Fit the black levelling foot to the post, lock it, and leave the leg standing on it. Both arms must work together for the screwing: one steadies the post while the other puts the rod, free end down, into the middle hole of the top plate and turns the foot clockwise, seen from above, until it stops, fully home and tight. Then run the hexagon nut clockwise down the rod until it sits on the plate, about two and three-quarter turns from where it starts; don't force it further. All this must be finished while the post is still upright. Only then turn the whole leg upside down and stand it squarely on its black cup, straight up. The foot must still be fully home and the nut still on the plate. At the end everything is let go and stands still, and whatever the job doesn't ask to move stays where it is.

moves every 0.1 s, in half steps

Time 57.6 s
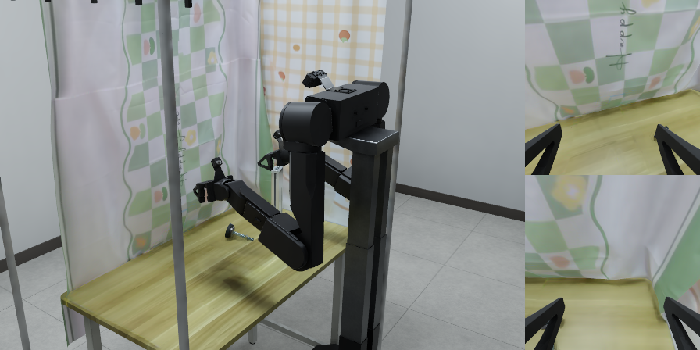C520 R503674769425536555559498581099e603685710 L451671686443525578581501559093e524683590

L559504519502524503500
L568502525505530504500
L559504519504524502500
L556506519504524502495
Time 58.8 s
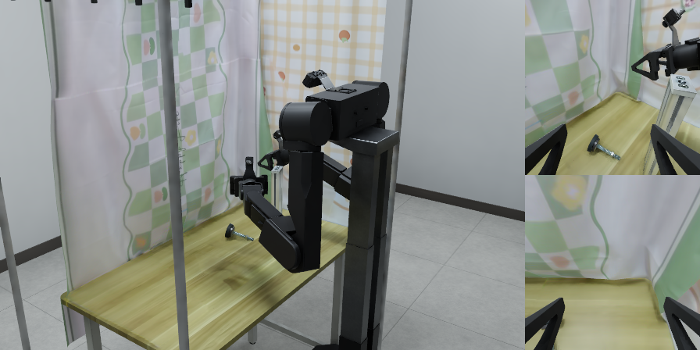C520 R503674769425536555559498581099e603685710 L486669703491509599600501509083e519681585

L545510524502522499500
L553508528504528499500
L546506526504524499500
L535510521502520499494
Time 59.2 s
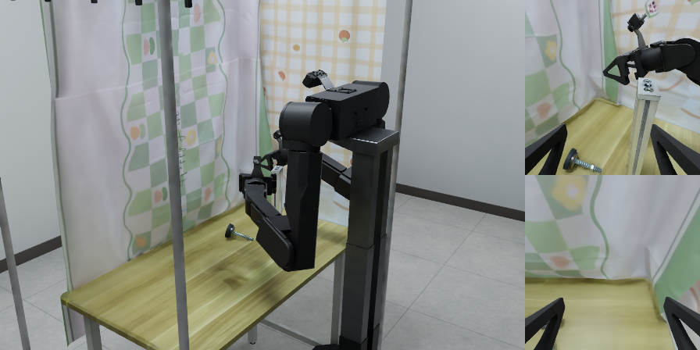C520 R503674769425536555559498581099e603685710 L497669708508505600600501492082e516682588

L536510519503520498494
L536508519503518498500
L526510516502514499500
L519506513502510499500
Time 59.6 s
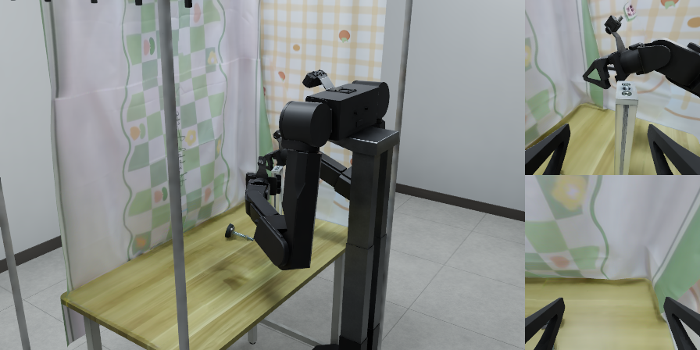C520 R503674769425536555559498581099e603685710 L503669711519502598598501481077e513682590

L514506512500508497500
L513504511500508497500
L514504512502508499500
L514502512503506498500
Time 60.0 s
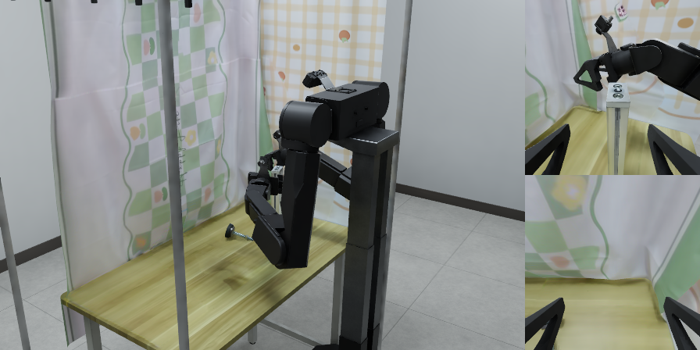C520 R503674769425536555559498581099e603685710 L506669712524501597597501476077e511682592

L514504512500506497500
L514504512500506497500
L509502509
L503502508
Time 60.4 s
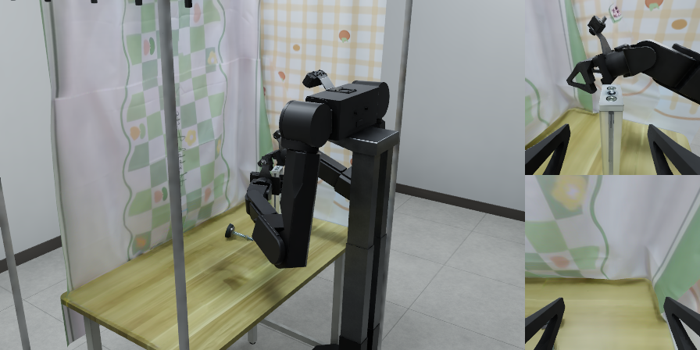C520 R503674769425536555559498581099e603685710 L508670713527500596596501473077e511682593

L504502505
L501502504
L501502504
L501502504
L501502504
hold
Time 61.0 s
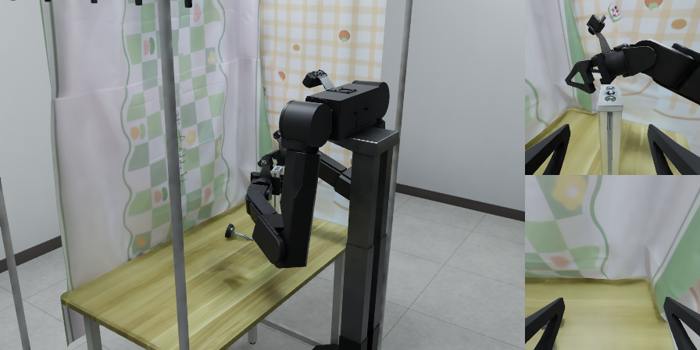C520 R503674769425536555559498581099e603685710 L509670713527500596596500473077e511683594

hold
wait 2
L503506510
L507512520
L513524538
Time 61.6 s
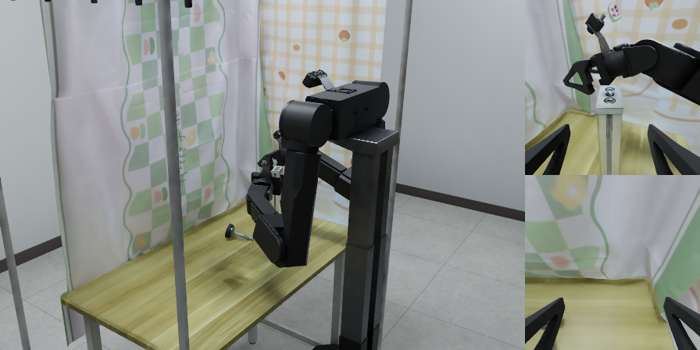C520 R503674769425536555559498581099e603685710 L510671716527499596596500473077e511683596

L513528542
L509522533
L506518525
L505518524
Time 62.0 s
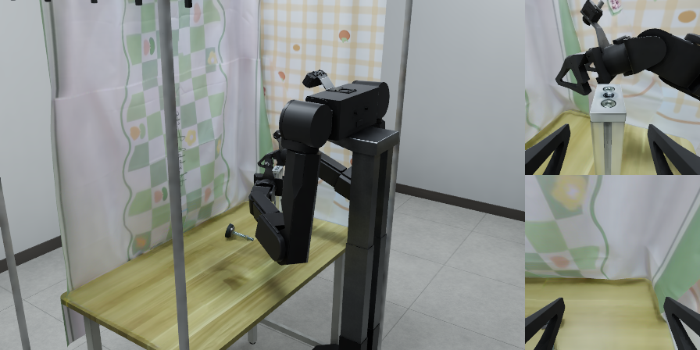C520 R503674769425536555559498581099e603685710 L512674723528499596596500472077e512684602

L506516525
L505514521
L503512515
L504512512
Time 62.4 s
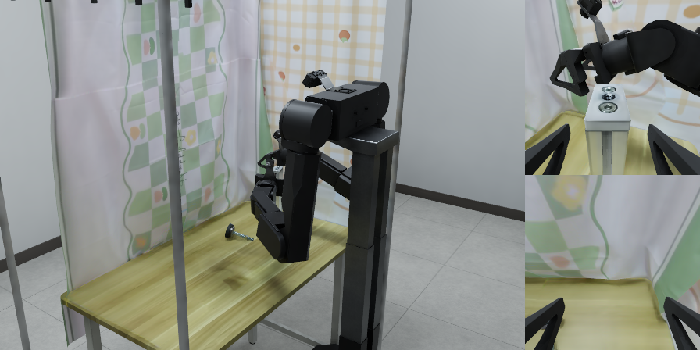C520 R503674769425536555559498581099e603685710 L513676726528499596596499472077e513685606

L504508512
L502510513
L501510514
L501508512
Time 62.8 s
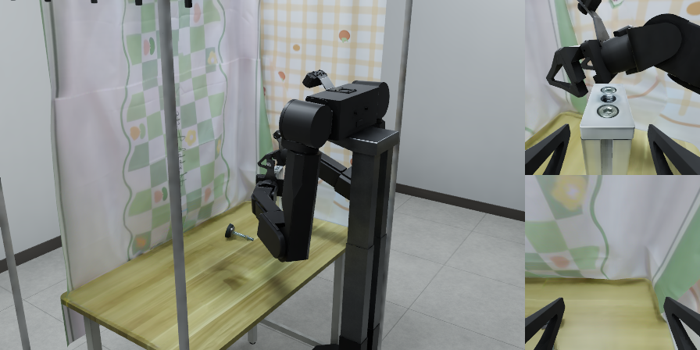C520 R503674769425536555559498581099e603685710 L513677729528499596596499472077e513685608

L501506504
L500504500
L500504500
L500504500
L500504500
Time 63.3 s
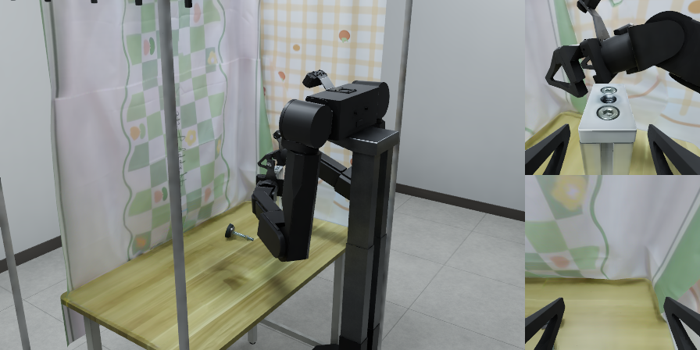C520 R503674769425536555559498581099e603685710 L513678729528499596596500472077e513685608

hold
hold
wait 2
L500502500500498500460
L500502500500498500460
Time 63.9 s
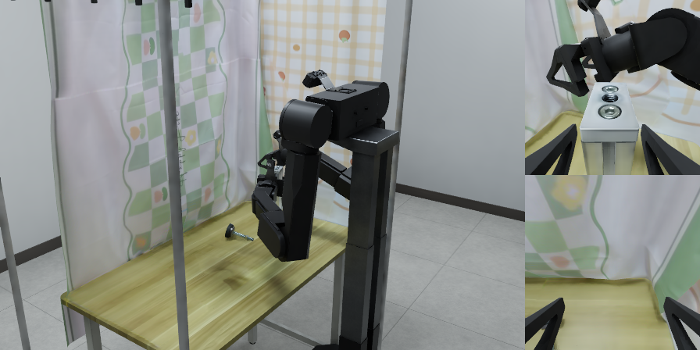C520 R503674769425536555559498581099e603685710 L513678730527500596596500473053e513685608

L502500499500500500460
L503500498500500500460
L500500497500500500471
L500500497500500500471
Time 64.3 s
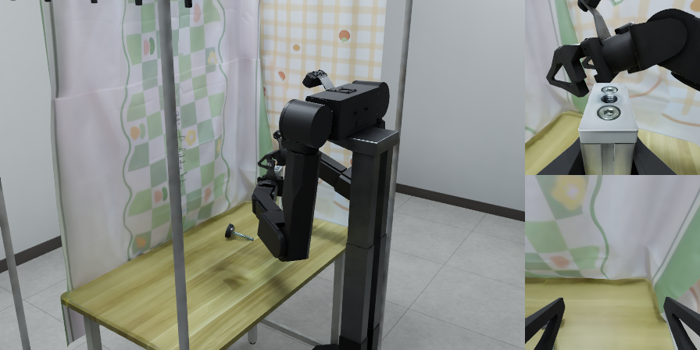C520 R503674769425536555559498581099e603685710 L513678730527500596596500473030e513685608

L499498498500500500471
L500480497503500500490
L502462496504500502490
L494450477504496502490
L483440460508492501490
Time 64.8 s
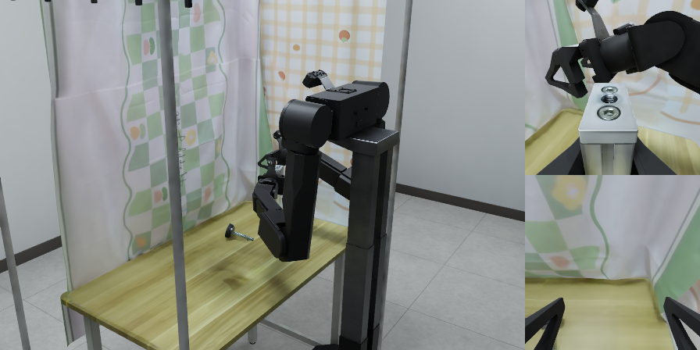C520 R503674769425536555559498581099e603685710 L514675728526502596596500474030e513685607

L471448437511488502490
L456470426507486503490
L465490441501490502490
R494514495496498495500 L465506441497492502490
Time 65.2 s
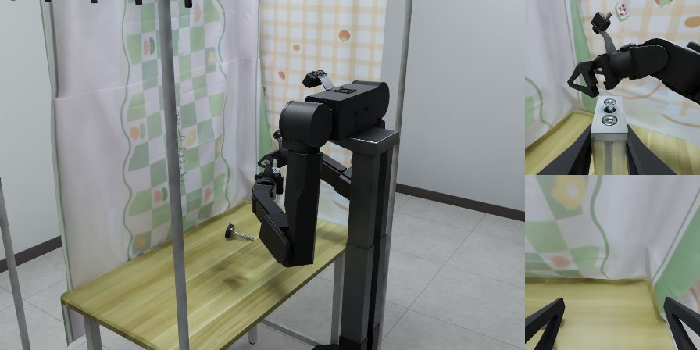C520 R503674769425536555559498581099e603685710 L509671718520498598598501480030e515684597

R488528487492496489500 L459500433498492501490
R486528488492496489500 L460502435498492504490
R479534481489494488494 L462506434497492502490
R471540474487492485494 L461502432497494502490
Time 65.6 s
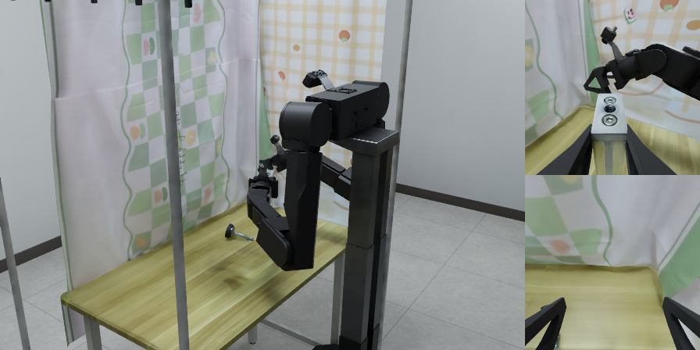C520 R502681766428548551557498582095e603685710 L503671708516498599599500484030e515681588

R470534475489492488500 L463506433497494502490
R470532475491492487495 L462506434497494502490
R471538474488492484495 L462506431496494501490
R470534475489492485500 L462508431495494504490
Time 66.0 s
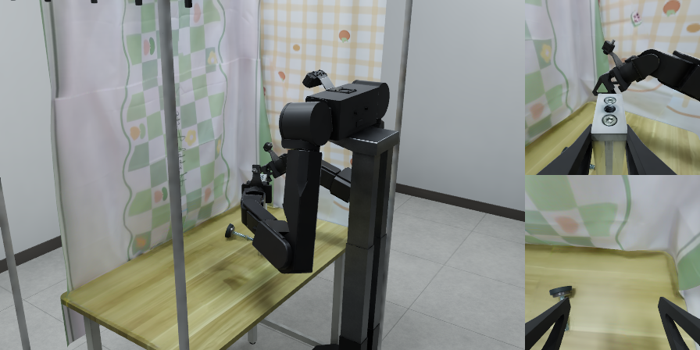C520 R498689761432559543552499585088e599686711 L497671697513498599599500487030e514677577

R470534475491492484495 L461508429495494504490
R470540472489492481495 L460510428496494501490
R471534474491492484500 L462512431494494502490
R468536474491492484495 L462512431493494500490
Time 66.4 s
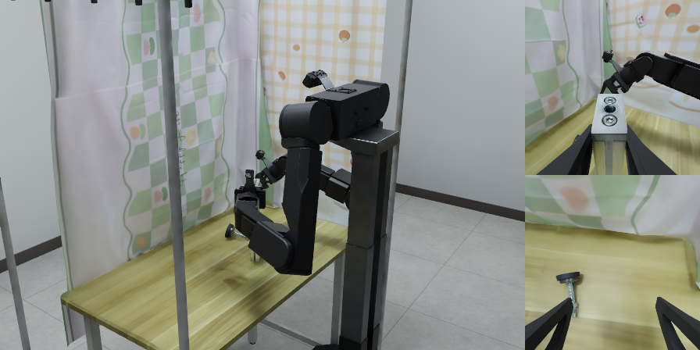C520 R495697756438570535548499588082e594686711 L491671685510497599599500490030e513671567

R470544470489492481495 L463512428493494500490
R470534475491492484500 L465514439494494502490
R470536472490492483495 L464516440493494500490
R470546470489490478495 L461516432494494499490
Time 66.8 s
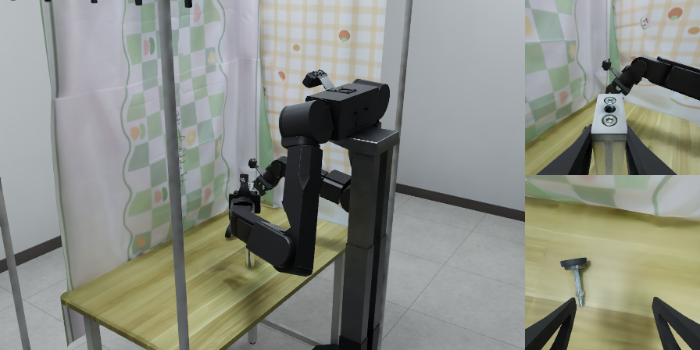C520 R491706751447581526544500590074e589686712 L486671675508497600600500492030e513665559

R471532477494492485500 L464518444493494500490
R472534476493492483496 L464520447493494500490
R473544470491492477500 L462522444493494497490
R465554461488490474492e449490525 L458530439490492500490
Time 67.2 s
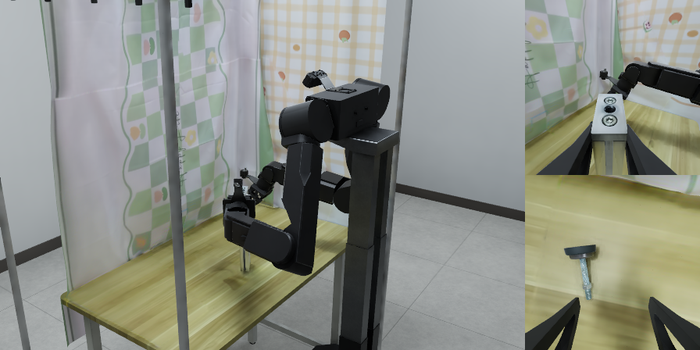C520 R488715745458589518539500592067e583686714 L481671666506495600600499494030e513660553

R466550463490490475495e451490528 L465532451490494500490
R475536476493490483500 L474534464492496499490
R481528484495494486495 L481538474490496500490
R481524481495494486495 L485542479488496501490
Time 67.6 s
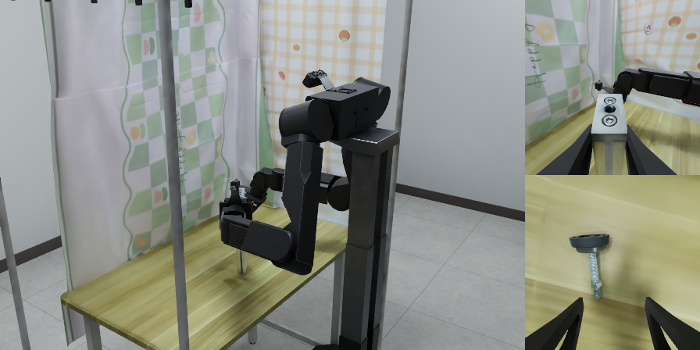C520 R485722741469594511535500594060e577684717 L480671663506493600600500494030e513658551

R475518479495494489500 L484544482487496499490
R477512485496494491500 L483546483486494498490
R483510490497496492500e478490524 L483548483486494498490
R486506491e486490525 L481548484486494498490
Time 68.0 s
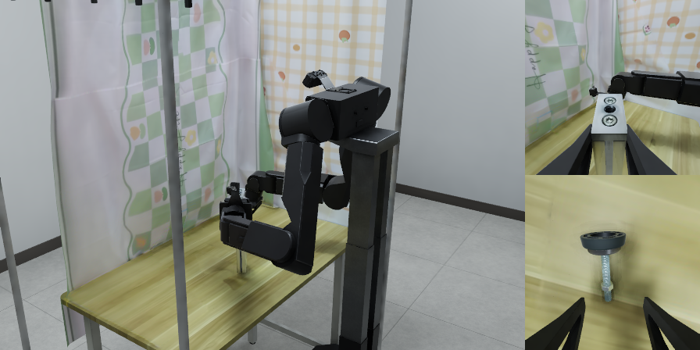C520 R482726737474596507533502595058e572683718 L480671663506492599600500494030e513658551

R486500495502494496500 L484548485486494498490
R487498502502496496500 L481548484486494501490
R482496499500496497500 L481548484486494501490
R480494497 L481548484484494499490
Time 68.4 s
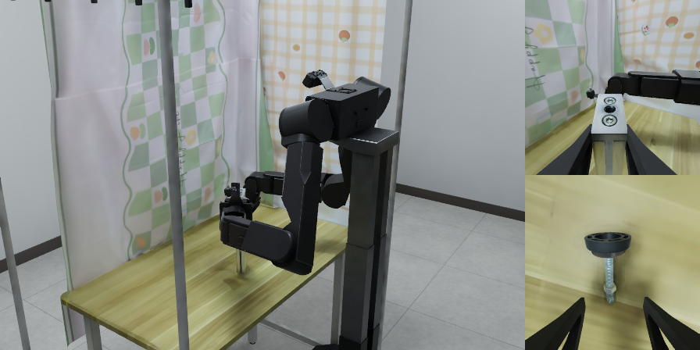C520 R481726736477597507531500595058e570682720 L480671663507492599600501493030e513658551

R486496498 L481548484484494499490
R488494497e489494513 L481548484484494499490
R488492497e489494513 L481548484484494499490
R488492501 L481548484484494499490
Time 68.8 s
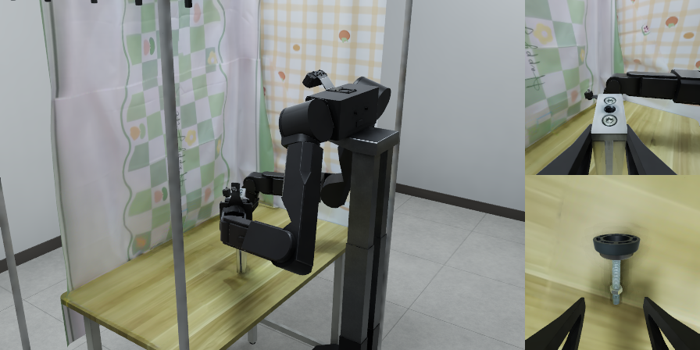C520 R480726734477597506530501595058e569682720 L480671663507492599600501493030e513658551

R494494509 L481548484484494499490
R496496508 L479548485484494499490
R497496507 L479548485484494499490
L479548485484494499490
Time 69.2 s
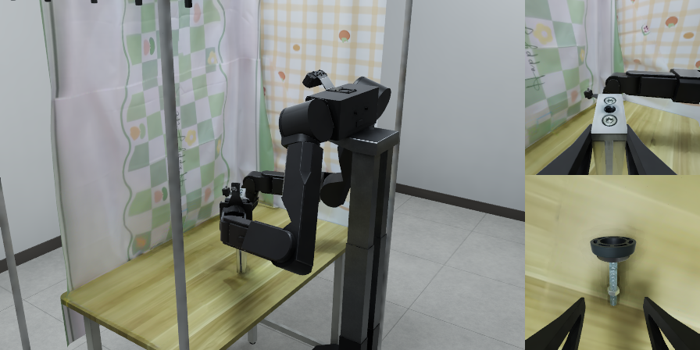C520 R479726735476597507530501595058e569682721 L480671663507492599600501493030e513658551

L479548485484494499490
L479548485484494499490
L479548485484494499490
R497514500 L479548485484494499490
R496526501 L479548485486494498490
R496544501499500498494 L479548485484494499490
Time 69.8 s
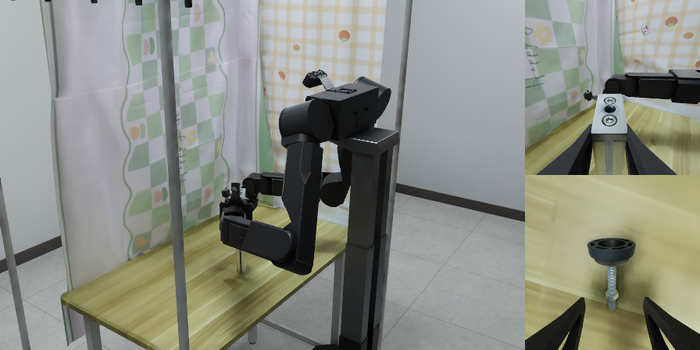C520 R479729736476597507530500595057e568681722 L480671663507492599600501493030e513658551

R493552497498500497494 L479548485484494499490
R496538495 L479548485484494499490
R494532492 L479548485484494499490
R487526489e487494509 L479548485484494499490
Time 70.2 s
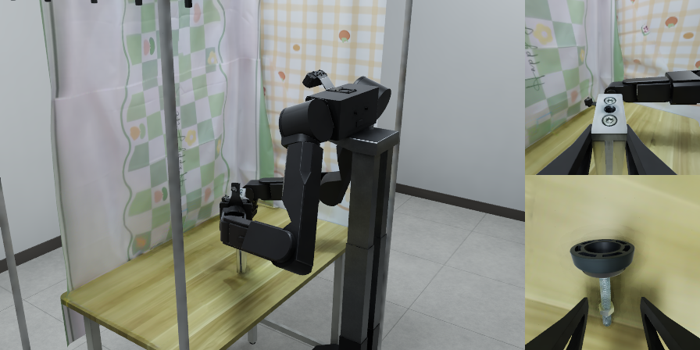C520 R478736737478597507531500595052e567681723 L480671663507492599600501493030e513658551

R487528489e485492511 L479548485484494499490
R493524497 L479548485484494499490
R500518503 L479548485484494499490
R499516498 L479548485484494499490
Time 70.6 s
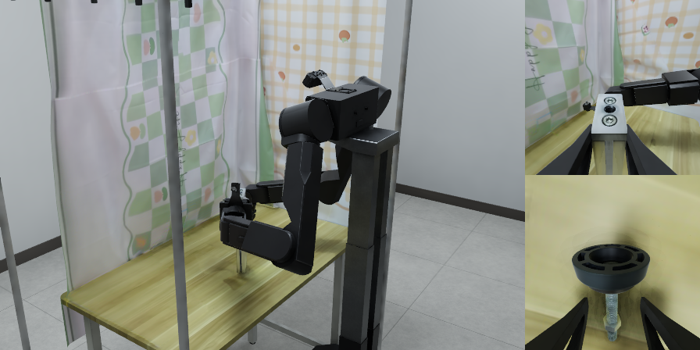C520 R477740737478597506530501595052e564680724 L480671663507492599600501493030e513658551

R495514496 L479548485484494499490
R493514497 L479548485484494499490
R494514495 L479548485484494499490
R494510492 L479548485484494499490
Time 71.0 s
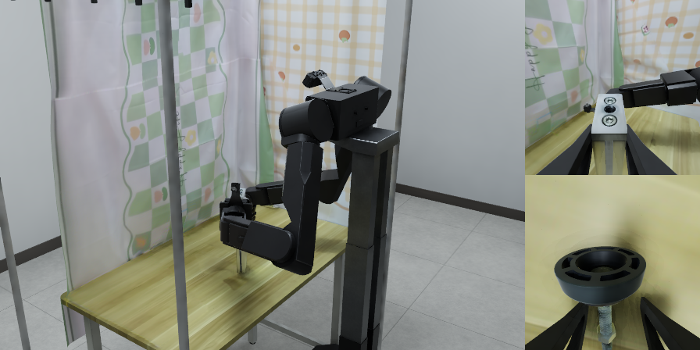C520 R477743738478597507531500595052e564679725 L480671663507492599600501493030e513658551

R493504490e495496506 L479548485484494499490
R492500489e496496505 L479548485484494499490
R494498495 L479548485484494499490
L479548485484494499490
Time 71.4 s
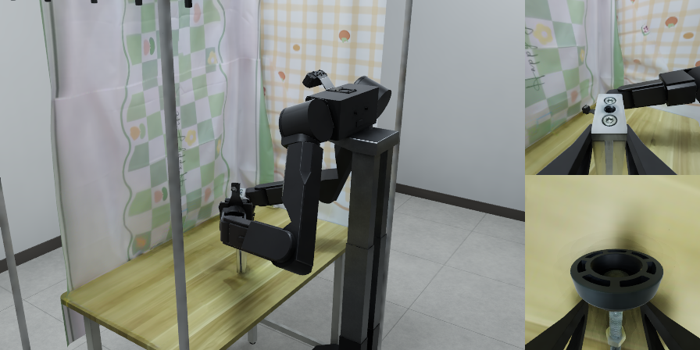C520 R476743736478597506530501595052e563679725 L480671663507492599600501493030e513658551

L479548485484494499490
L479548485484494499490
L479548485484492499490
L479548485484494499490
R501500502500500500460 L479548485484494499490
R500500500500500500460 L479548485484494499490
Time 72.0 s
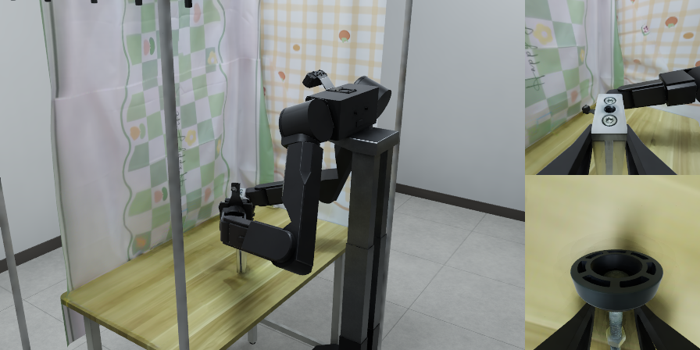C520 R476743736477597506530501595028e563679725 L480671663507492599600501493030e513658551

R503500500500500500462 L479548485484494499490
R502500499500500500483 L479548485484494499490
R503502500500500500491 L479548485484494499490
R500500500501500502491 L479548485484494499490
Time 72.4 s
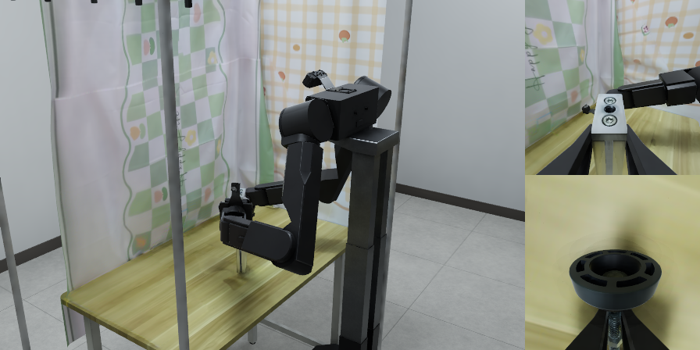C520 R475743736477597506530501595011e563679725 L480671663507492599600501493030e513658551

R500500500501500502491 L479548485484494499490
R489454498503500515491 L479548485484494499490
R479408495507498527491 L479548485484494499490
R481370494511496539491 L479548485484494499490
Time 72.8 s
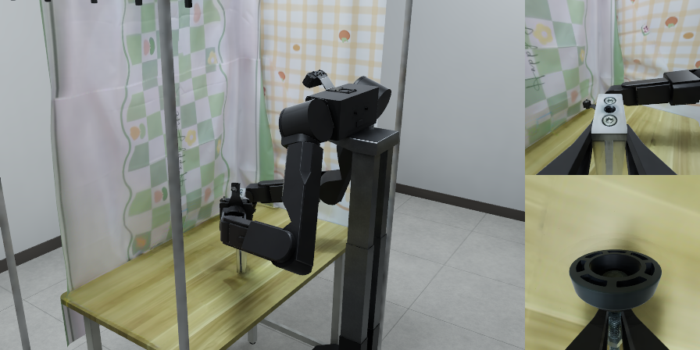C520 R475738736472596508530501596011e566680725 L480671663507492599600501493030e513658551

R483354493512498543491 L479548485484494499490
R495362479512492541491 L479548485484494499490
R503376463510486537491 L479548485484494499490
R506388454507482534491 L479548485484494499490
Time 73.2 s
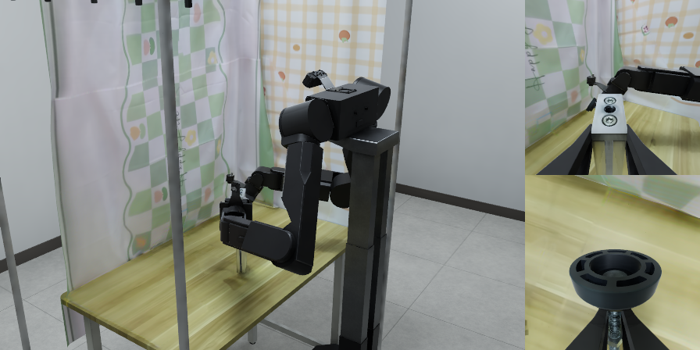C520 R474711733446583513524501597011e578683723 L480671663507492599600501493030e513658551

R504394445509478533491 L479548485484494499490
R500400436506474533491 L479548485484494499490
R501402430504474532491 L479548485484494499490
R502408432501474532491 L479548485484494499490
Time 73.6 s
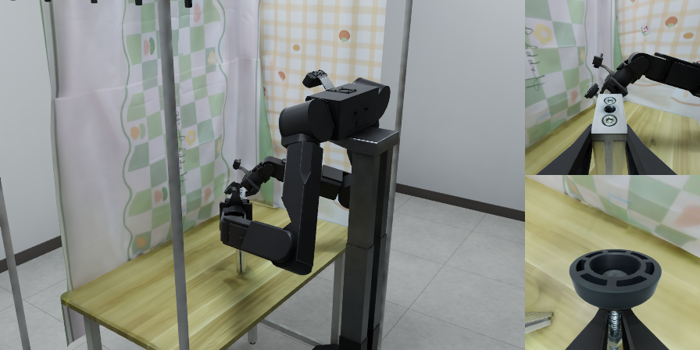C520 R475694723429570507509499600011e584683724 L480671663507492599600501493030e513658551

R504410428501472532491 L479548485484494499490
R504412428500470530491 L479548485484494499490
R505412425497470530491 L479548485484494499490
R503414426497470530491 L479548485484494499490
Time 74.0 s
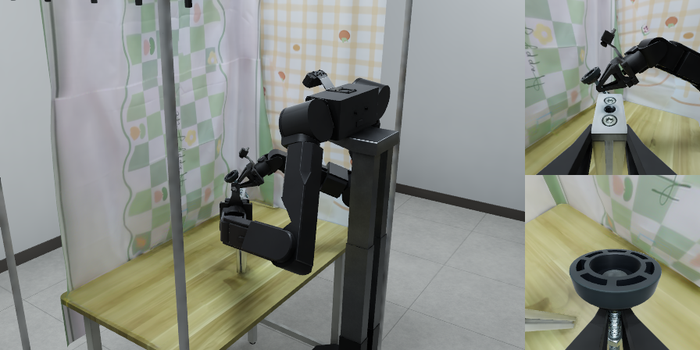C520 R475678710417555492489499599011e586683725 L480671663507492599600501493030e513658551

R503416426494470529491 L479548485484494499490
R503420429494470526491 L479548485484494499490
R499418431494470526491 L479548485484494499490
R496416434493470527491 L479548485484494499490
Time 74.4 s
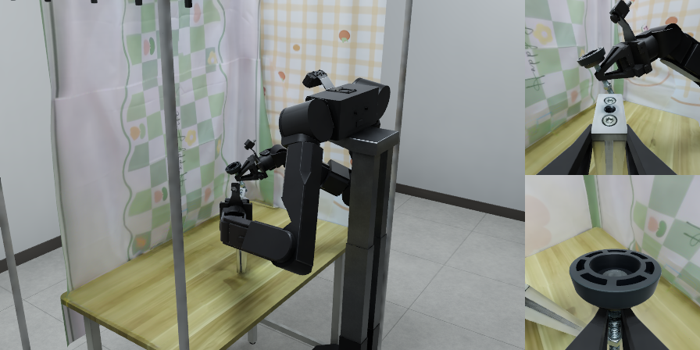C520 R476666697413541472470500595011e585682727 L480671663507492599600501493030e513658551

R496416436491470529491 L479548485484494499490
R496424434490468524491 L479548485484494499490
R496430434489466523491 L479548485484494499490
R494434438488466521491 L479548485484494499490
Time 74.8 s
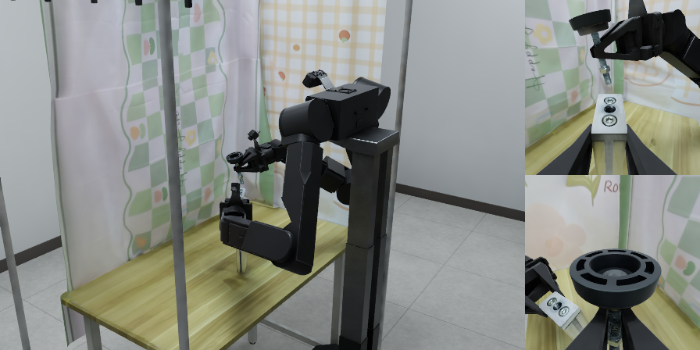C520 R476653685417525451449500586011e580680730 L480671663507492599600501493030e513658551

R491446440487468517491 L479548485484494499490
R489458441488466514491 L479548485484494499490
R488466442488464511491 L479548485484494499490
R486482451490464507491 L479548485484494499490
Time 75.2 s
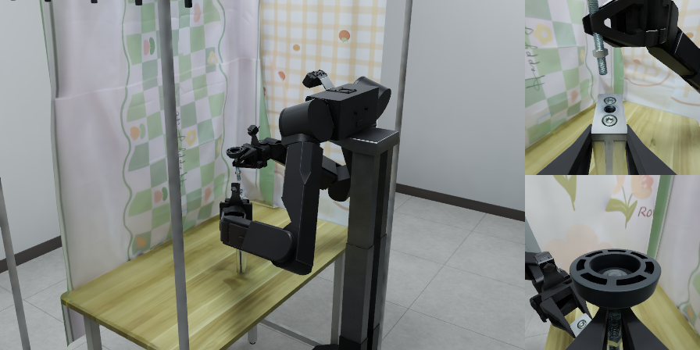C520 R476647675427515433432500574011e573678733 L480671663507492599600501493030e513658551

R486490453491464504491 L479548485484494499490
R487502458492464503491 L479548485484494499490
R487504458491462501491 L479548485484494499490
R487508458492462499491 L479548485484494499490
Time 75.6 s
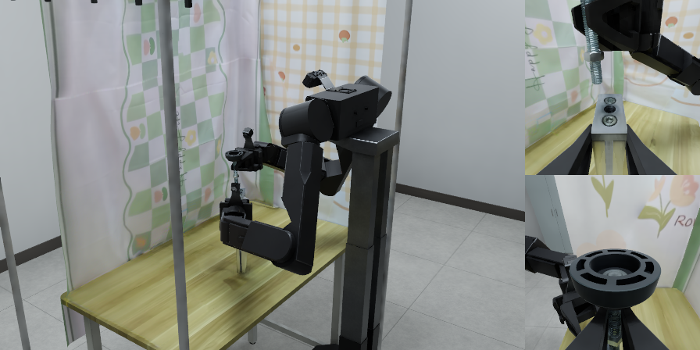C520 R475647666450508414413502550011e562673737 L480671663507492599600501493030e513658551

R487510458493464500491 L479548485484492499490
R490512463493466500491 L479548485484494499490
R494510467492472499491 L481548484484494499490
R493506473493478500491 L479548485484494499490
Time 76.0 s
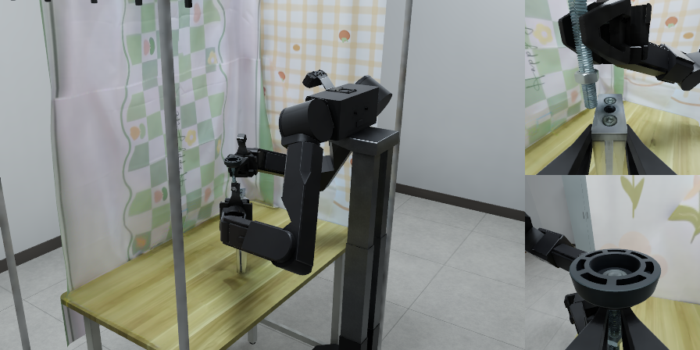C520 R475650660470504405405502530011e553669738 L480671663507492599600501493030e513658551

R495500479494486499491 L479548485484494499490
R495492484496490501491 L479548485484494499490
R504484485495488504491 L479548485484494499490
R507482483496488505491 L479548485484494499490
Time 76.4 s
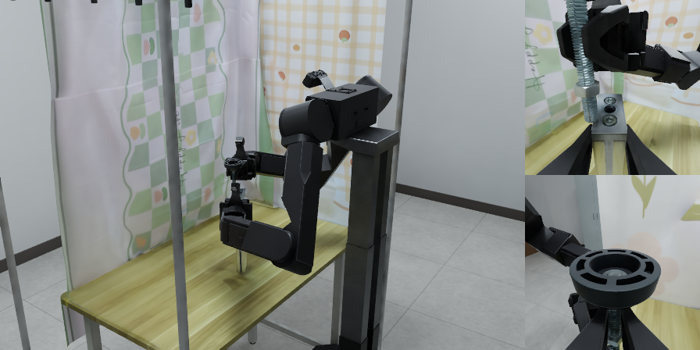C520 R476651658477503403403502523011e550668738 L480671663507492599600501493030e513658551

R508480480495488506491 L479548485484494499490
R508480480495488506491 L479548485484494499490
R503484483496492505491 L479548485484494499490
R500486490497494502491 L479548485484494499490
